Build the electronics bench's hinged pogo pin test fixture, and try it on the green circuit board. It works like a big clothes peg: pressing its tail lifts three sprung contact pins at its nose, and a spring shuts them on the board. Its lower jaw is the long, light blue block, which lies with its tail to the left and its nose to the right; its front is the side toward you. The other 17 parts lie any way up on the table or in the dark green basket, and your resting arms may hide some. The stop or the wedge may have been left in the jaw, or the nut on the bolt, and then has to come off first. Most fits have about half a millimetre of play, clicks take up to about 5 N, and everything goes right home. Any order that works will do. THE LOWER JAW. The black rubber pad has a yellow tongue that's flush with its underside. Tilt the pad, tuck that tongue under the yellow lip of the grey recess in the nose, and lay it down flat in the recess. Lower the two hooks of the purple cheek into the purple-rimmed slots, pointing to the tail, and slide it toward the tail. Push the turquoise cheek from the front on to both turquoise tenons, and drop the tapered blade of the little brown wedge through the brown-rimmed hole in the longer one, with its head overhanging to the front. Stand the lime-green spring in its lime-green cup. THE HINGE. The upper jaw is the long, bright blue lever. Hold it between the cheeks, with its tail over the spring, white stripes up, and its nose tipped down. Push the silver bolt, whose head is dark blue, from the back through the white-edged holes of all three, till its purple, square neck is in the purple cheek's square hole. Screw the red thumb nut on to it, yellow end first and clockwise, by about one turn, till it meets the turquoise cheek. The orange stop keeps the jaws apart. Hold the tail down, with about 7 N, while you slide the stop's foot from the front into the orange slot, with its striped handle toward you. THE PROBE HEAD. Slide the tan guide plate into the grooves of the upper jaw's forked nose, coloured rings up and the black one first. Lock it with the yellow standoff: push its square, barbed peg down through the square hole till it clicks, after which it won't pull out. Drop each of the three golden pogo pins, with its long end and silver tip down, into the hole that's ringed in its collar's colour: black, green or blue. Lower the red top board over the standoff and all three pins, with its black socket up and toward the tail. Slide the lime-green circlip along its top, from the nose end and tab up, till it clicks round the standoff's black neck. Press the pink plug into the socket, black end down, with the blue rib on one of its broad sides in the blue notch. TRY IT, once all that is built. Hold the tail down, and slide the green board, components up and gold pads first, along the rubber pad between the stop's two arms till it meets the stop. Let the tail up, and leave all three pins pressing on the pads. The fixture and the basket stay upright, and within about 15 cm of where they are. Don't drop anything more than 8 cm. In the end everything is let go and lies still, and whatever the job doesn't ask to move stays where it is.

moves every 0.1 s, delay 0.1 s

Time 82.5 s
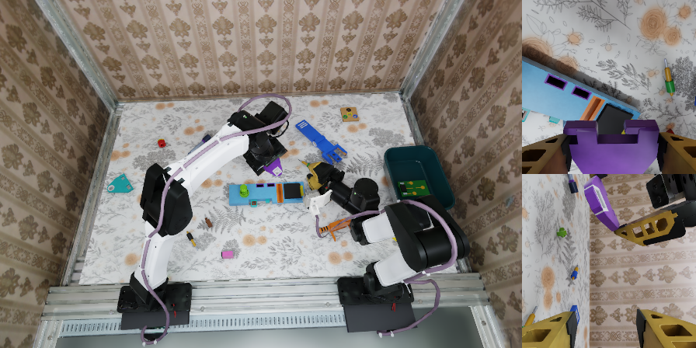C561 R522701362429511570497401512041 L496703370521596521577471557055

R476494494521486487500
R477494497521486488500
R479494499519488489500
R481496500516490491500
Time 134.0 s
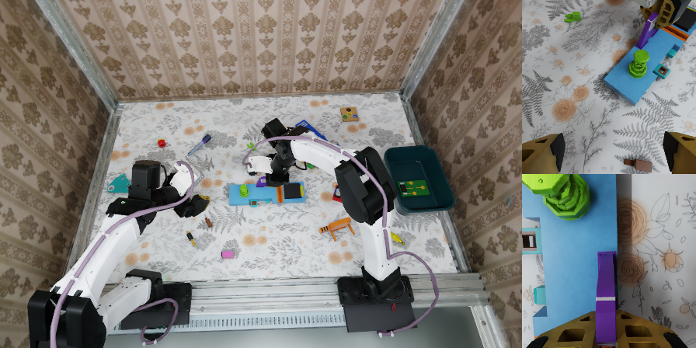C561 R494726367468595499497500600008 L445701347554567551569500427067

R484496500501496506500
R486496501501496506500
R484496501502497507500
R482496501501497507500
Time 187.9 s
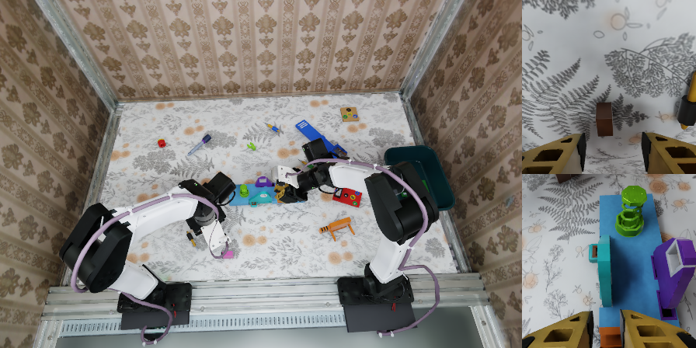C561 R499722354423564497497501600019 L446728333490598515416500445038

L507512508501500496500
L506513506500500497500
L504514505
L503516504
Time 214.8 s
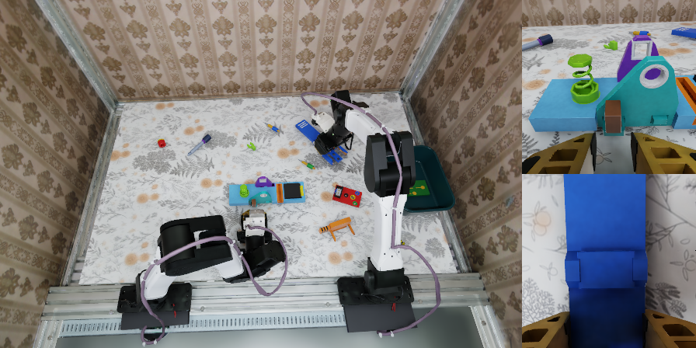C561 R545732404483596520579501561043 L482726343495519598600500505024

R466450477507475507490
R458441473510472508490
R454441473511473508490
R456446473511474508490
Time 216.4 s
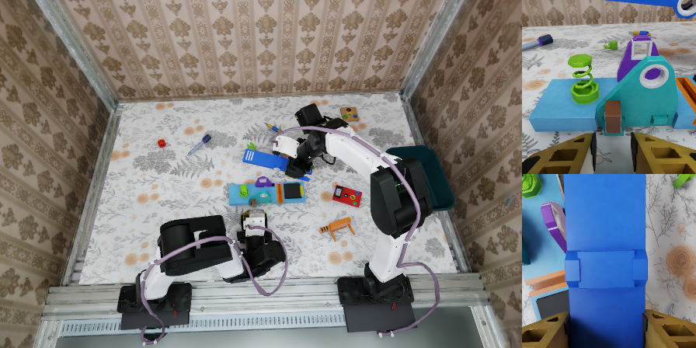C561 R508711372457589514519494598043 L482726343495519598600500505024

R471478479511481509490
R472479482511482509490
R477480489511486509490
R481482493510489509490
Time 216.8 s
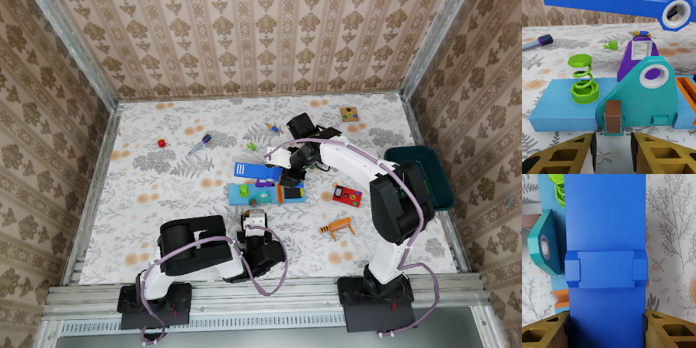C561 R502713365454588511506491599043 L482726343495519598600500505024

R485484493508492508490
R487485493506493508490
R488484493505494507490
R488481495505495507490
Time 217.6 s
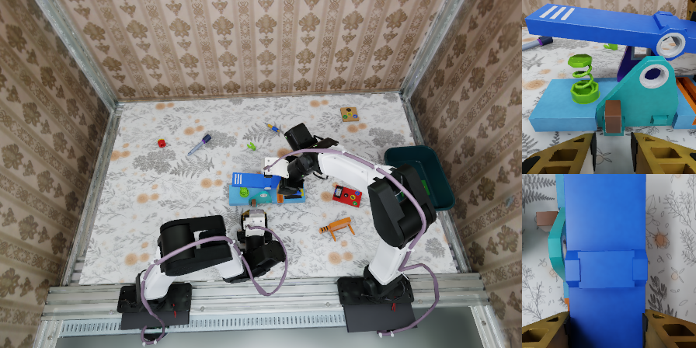C561 R501717362453588511503489599043 L482726343495519598600500505024

R489488497503495506490
R489489497503495506490
R489488497503495506490
R489488497503495506490
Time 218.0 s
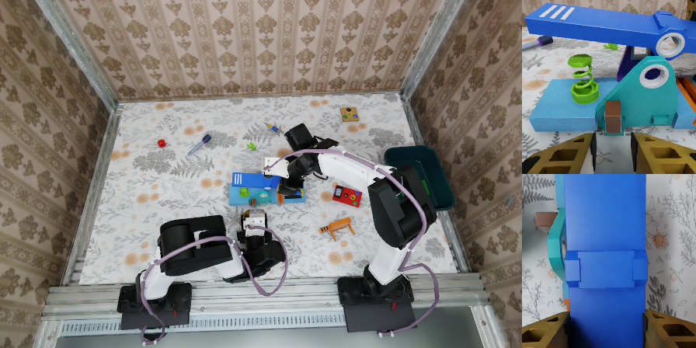C561 R501717362453587511503489599043 L482726343495519598600500505024

R489488497502495506490
R489488497502495506490
R489488497502495506490
R489488497502495506490
R489488497502495506490
R489488497502495506490
R496490497501497504490
R504492497499498501490
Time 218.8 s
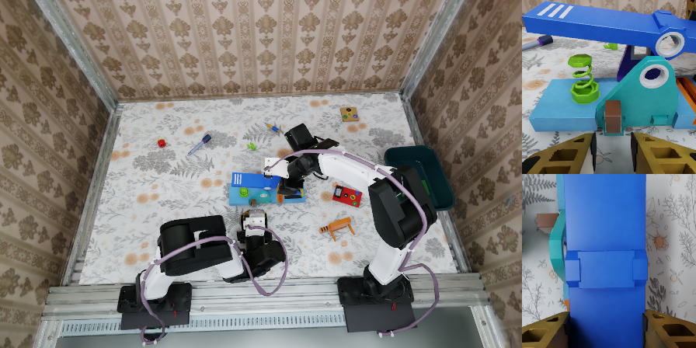C561 R501716361451586510501489599043 L482726343495519598600500505024

R507490499500499501490
R510486501501499500490
R511482503502500500490
R512479505503501500490
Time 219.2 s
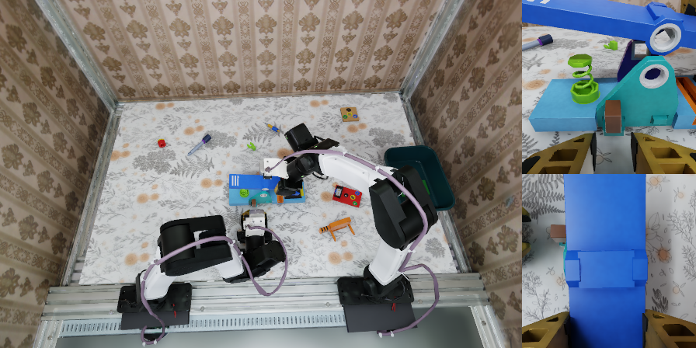C561 R499714360447585508497488599043 L482726343495519598600500505024

R512483507502502499490
R512486508502503499490
R508489507501504498490
R504490507501504498490
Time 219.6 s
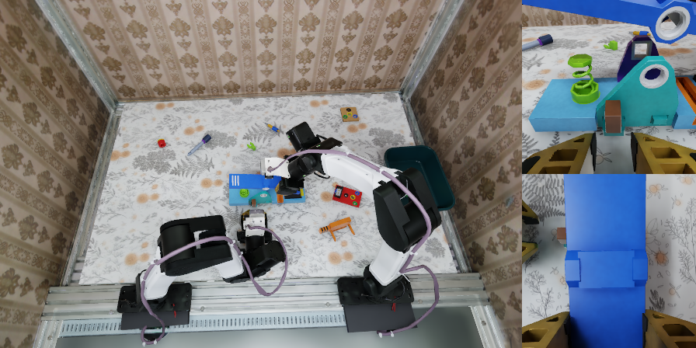C561 R499713359446584508496487599043 L482726343495519598600500505024

R502490506501505498490
R500491506501504498490
R499491505501504498490
R498492505501505498490
R500492507501505498490
R503492509501506498490
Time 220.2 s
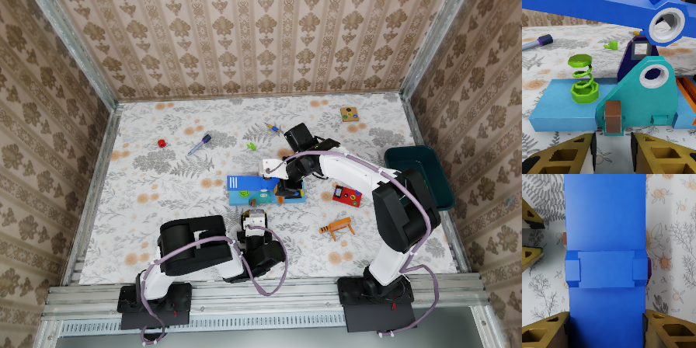C561 R498713358446584507494488599043 L482726343495519598600500505024

R504492510502506498490
R505492510502506498490
R505492511502506498490
R505492511502506498490
R505492510502505498490
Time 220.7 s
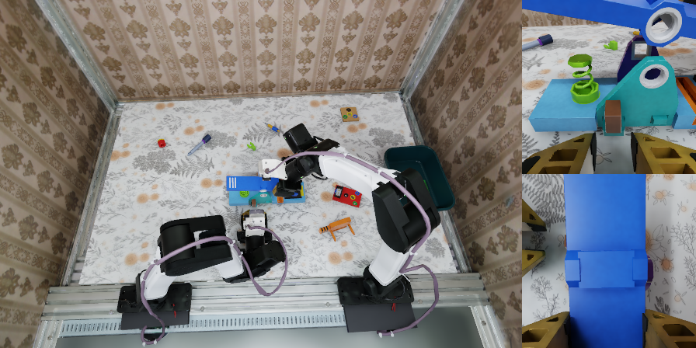C561 R497712358446584508496487599043 L482726343495519598600500505024

R505494508501504498490
R505498503500503498490
R504500500
R503501498
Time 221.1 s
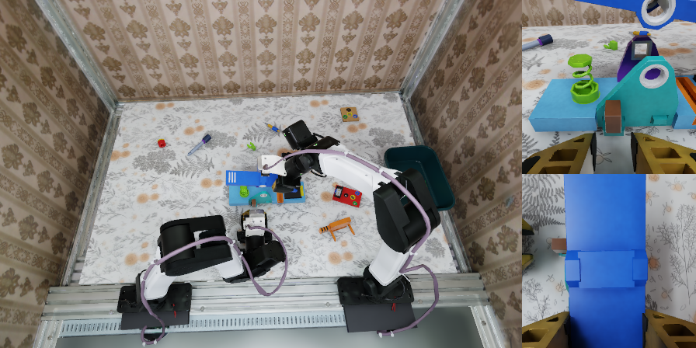C561 R498711360447584511498486599043 L482726343495519598600500505024

R502500498
hold
hold
hold
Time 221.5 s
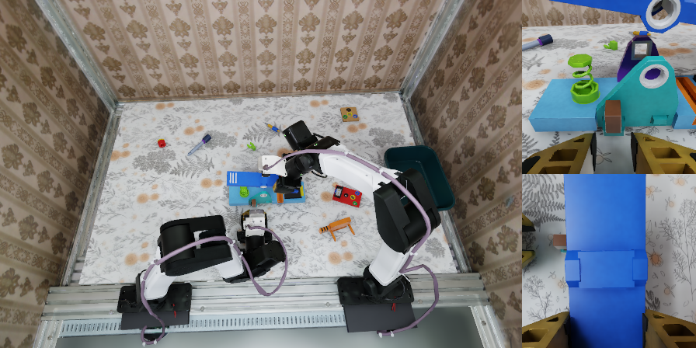C561 R498711360448585511499487599043 L482726343495519598600500505024

R499503501
R499506502501500501490
R499506503
R499509502
R500512500
R501514500500500500490
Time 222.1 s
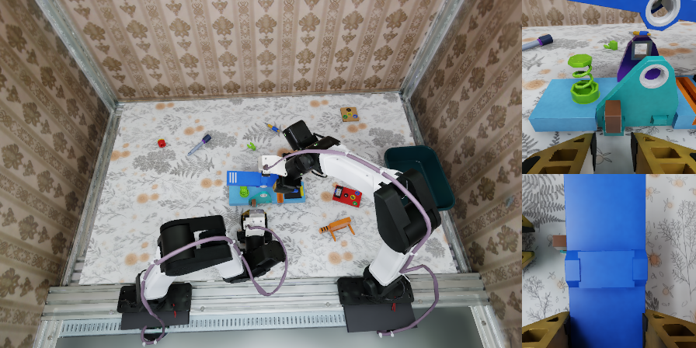C561 R498711360448584512499486599043 L482726343495519598600500505024

R501513499
R500510500
R500510500
R500510500
R500510500
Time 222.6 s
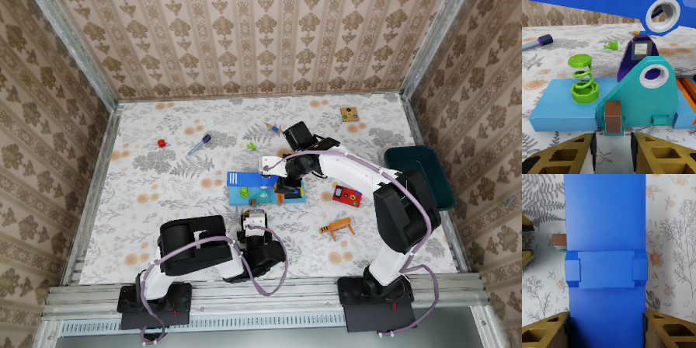C561 R498712360448585511499486599043 L482726343495519598600500505024

R500509500
R500507501
R500505501
R500505500
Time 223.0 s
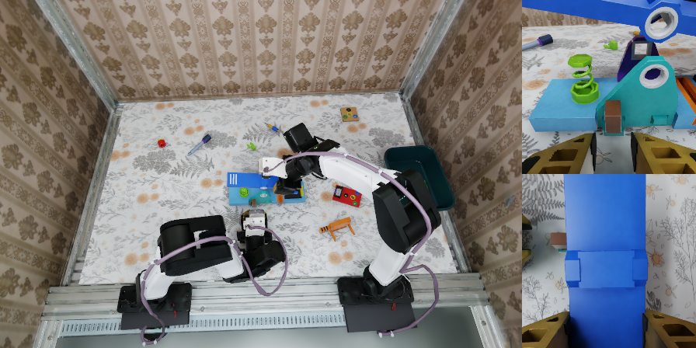C561 R498712360447584512499485599043 L482726343495519598600500505024

R501505499
R501505499
R501505499
R501504499
R501504499
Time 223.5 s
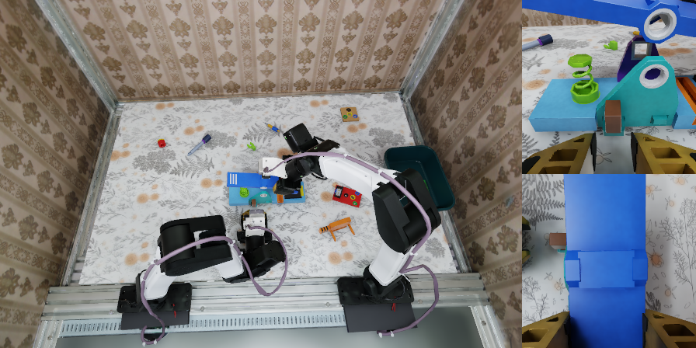C561 R498713360448584512499485599043 L482726343495519598600500505024

R500503499
R500502500
hold
hold
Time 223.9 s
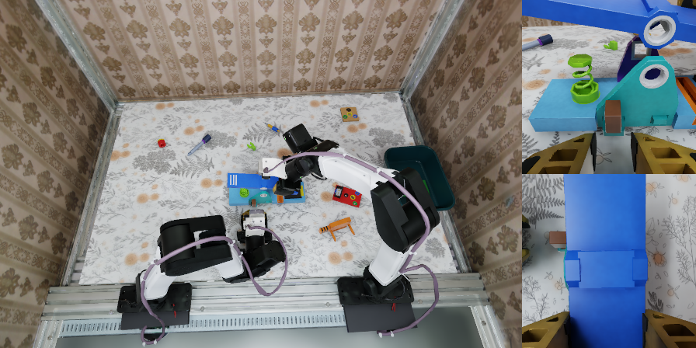C561 R498714360448585511499486599043 L482726343495519598600500505024

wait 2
R500501501
R499502503501501501490
R499505502
R500506501500501500490
R500505500
R499502501
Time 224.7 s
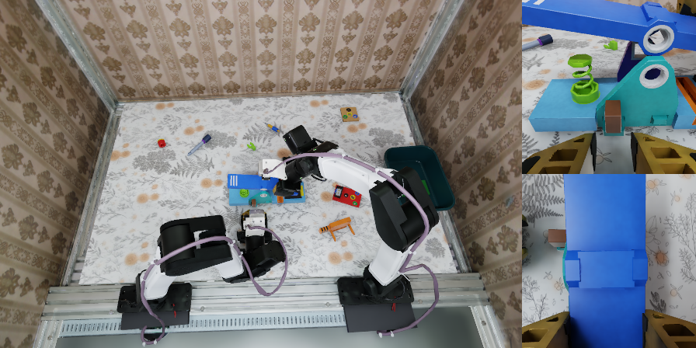C561 R498716360448585511499486599043 L482726343495519598600500505024

R499500501
R499500500
R499500499
R499500498
R499499497
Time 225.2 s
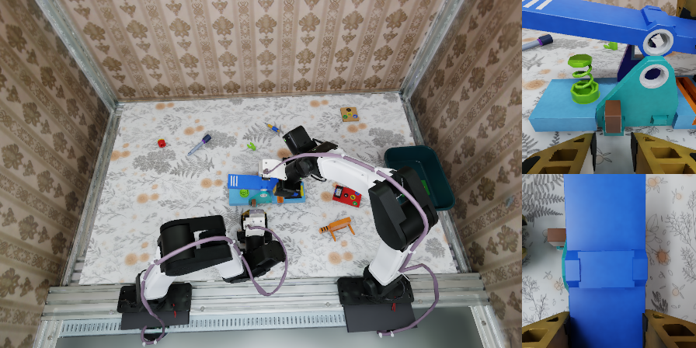C561 R498716360448585511500487599043 L482726343495519598600500505024

R499498497
R499497498
R499496499
R499497496498499501490
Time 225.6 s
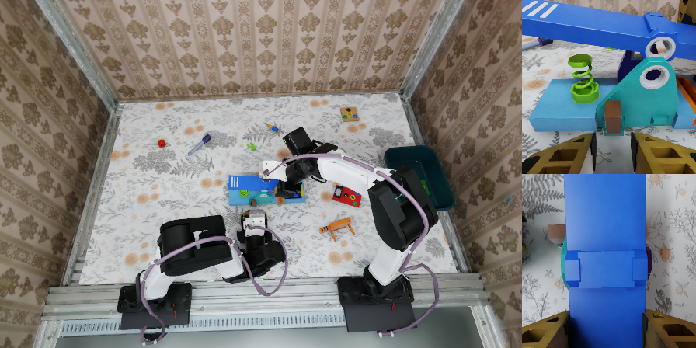C561 R499717360449585511500487599043 L482726343495519598600500505024

R500497493495498500490
R500498493493498500490
R499498493492497500490
R499498493490497501490
R499498493490497501490
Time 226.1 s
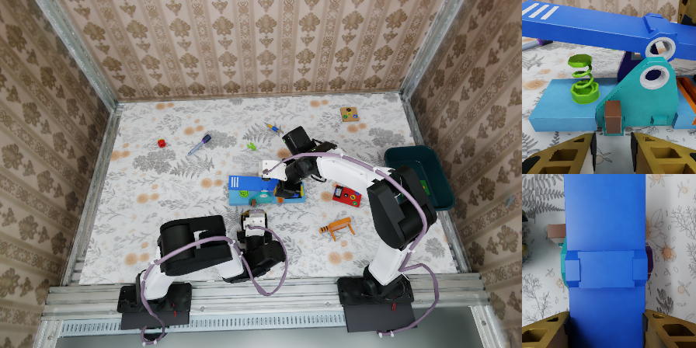C561 R499717360450586508500490600043 L482726343495519598600500505024

R499498493490496501490
R499497493490496501490
R498496496492496502490
R497496499494496502490
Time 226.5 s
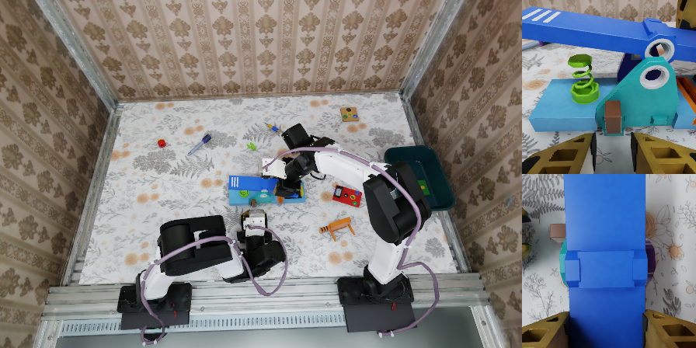C561 R499718360450587503500497600043 L482726343495519598600500505024

R497495500496496503490
R497495500497496503490
R497496499498496502490
R497497499498497502490
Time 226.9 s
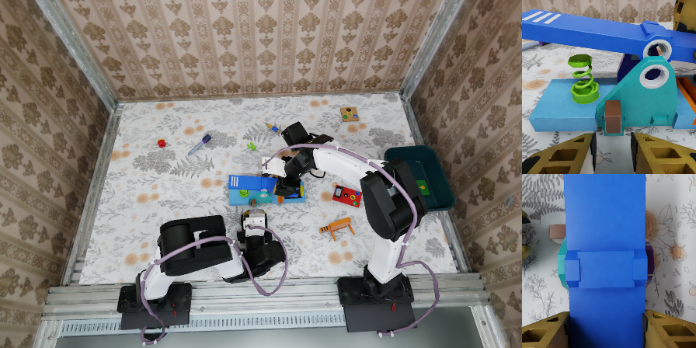C561 R499718360450587501500499600043 L482726343495519598600500505024

R497498499498497502490
R497497498498497502490
R497496498498497502490
R497495499499497502490
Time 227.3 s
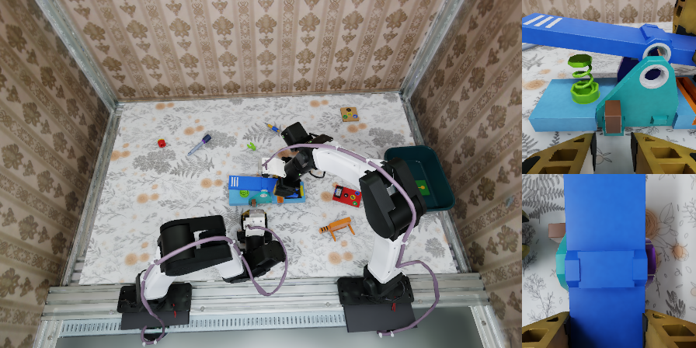C561 R499719360450587500500499600043 L482726343495519598600500505024

R497495499498497502490
R497495499498497502490
R498496498499497502490
R499497498499498502490
R501499498
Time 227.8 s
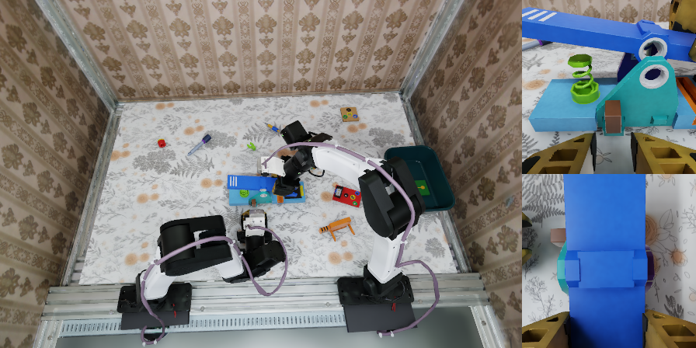C561 R498718360449586499498500600043 L482726343495519598600500505024

R501499499
hold
hold
hold
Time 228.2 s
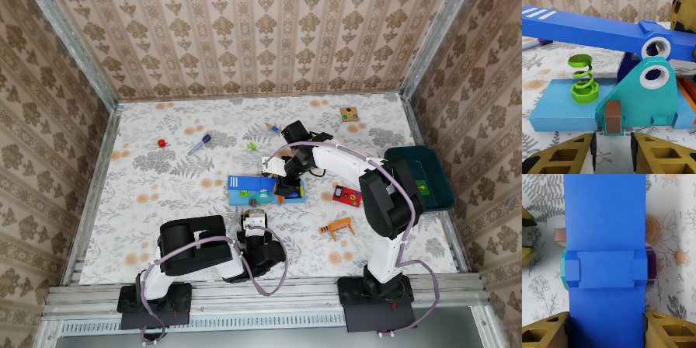C561 R498718360448585497497501600043 L482726343495519598600500505024

hold
R499501501
R498504503501500501490
R498505504
R497507504
R498509504
R498510503
R498510503
R499511502501500502490
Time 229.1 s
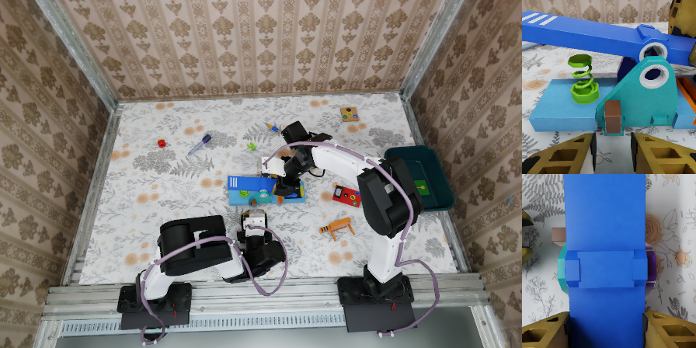C561 R497719361447585498497501600043 L482726343495519598600500505024

R500514500
R502515498
R502514498
R501511499
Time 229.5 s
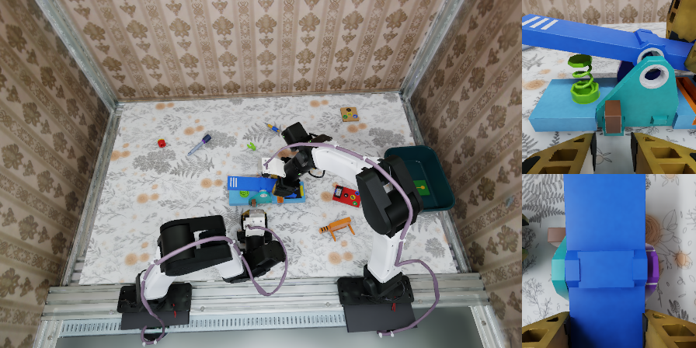C561 R498721360447585497497501600043 L482726343495519598600500505024

R500509500
R500508500
R501509499
R501508499
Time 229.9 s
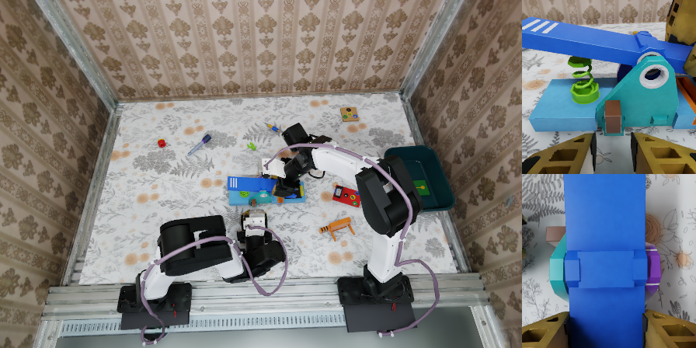C561 R497722360446584498497501600043 L482726343495519598600500505024

R501505499
hold
hold
hold
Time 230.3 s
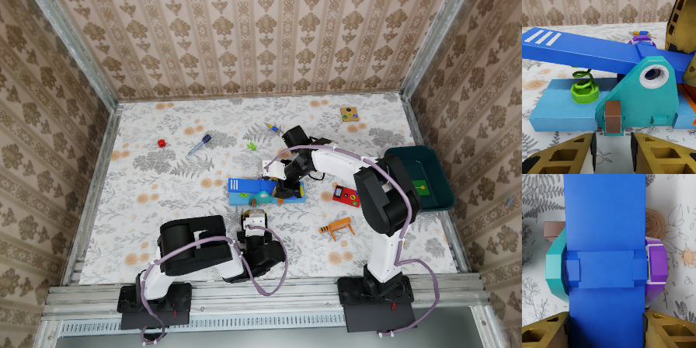C561 R498723360446584498497500600043 L482726343495519598600500505024

hold
R500500500499500500514
R500500500500500500514
R500500500500500500511
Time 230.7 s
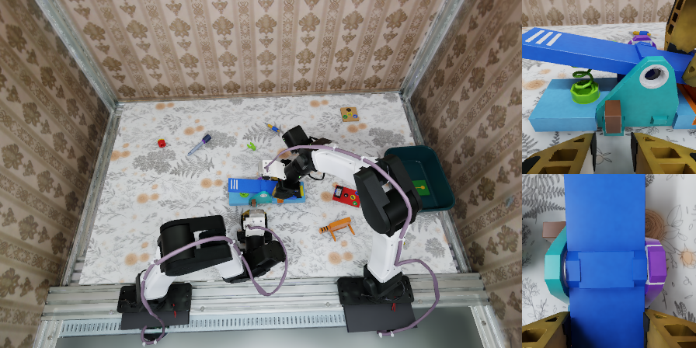C561 R497723360446584498497501600055 L482726343495519598600500505024

hold
R506495497499500498500
R511489494497500498500
R514483496498500498500
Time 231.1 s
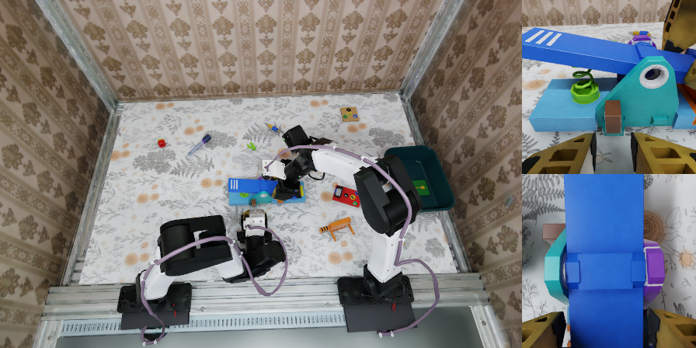C561 R498723361446584498497500600056 L482726343495519598600500505024

R514475500500500499500
R510475501
R506477500
R503480499
